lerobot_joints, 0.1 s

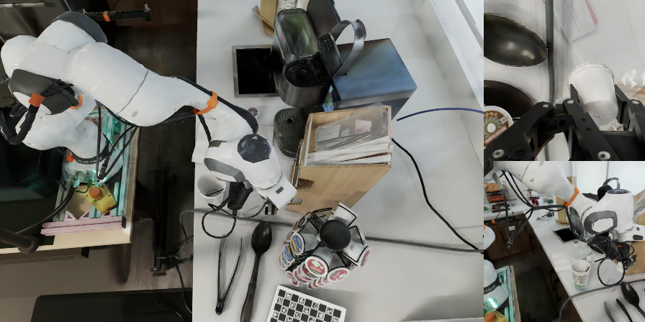R joints -37 18 13 -115 -1 146 -14, 605 -264 90, 24 -4 -97, 18 98 0, 37. Camera 473 -572 1002, 4 45 -89, 100 -8 0
{"j1.pos": -36.8, "j2.pos": 17.9, "j3.pos": 13.0, "j4.pos": -114.9, "j5.pos": -1.0, "j6.pos": 146.4, "j7.pos": -14.2, "grip.pos": 41}

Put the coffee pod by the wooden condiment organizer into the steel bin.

{"j1.pos": -37.7, "j2.pos": 15.9, "j3.pos": 13.5, "j4.pos": -116.9, "j5.pos": -1.0, "j6.pos": 145.4, "j7.pos": -14.4, "grip.pos": 42}
